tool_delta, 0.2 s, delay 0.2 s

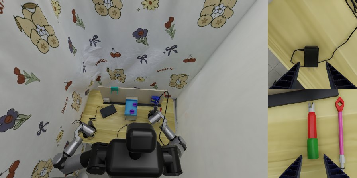R 236 1360 496, 9 90 42, 98 -1 -20, 44. L -386 1357 323, -17 97 16, 68 0 73, 55. Camera 1413, 2 85 52, 100 -2 0

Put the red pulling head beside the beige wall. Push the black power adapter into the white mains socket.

R501501500500500500501 L498496501500499499499
